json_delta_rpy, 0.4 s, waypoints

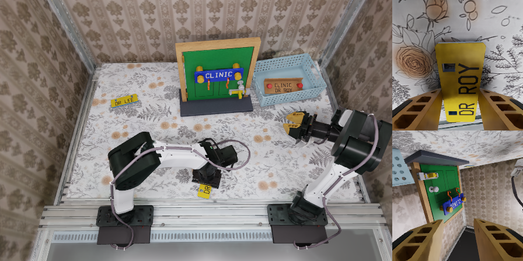R 309 -295 144, 45 88 -18, -88 47 12, 38. L 124 10 12, -1 -1 -100, -26 -96 1, 45. Camera -181 22 950, 49 3 -87, 0 -100 -3

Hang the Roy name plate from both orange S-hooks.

{"right": {"position": {"x": -0.2, "y": 0.1, "z": -0.2}, "grip": 0.41}, "left": {"position": {"x": 36.5, "y": -19.5, "z": 42.3}, "rotation": {"roll": -0.9, "pitch": -8.9, "yaw": -11.2}, "grip": 0.00}}
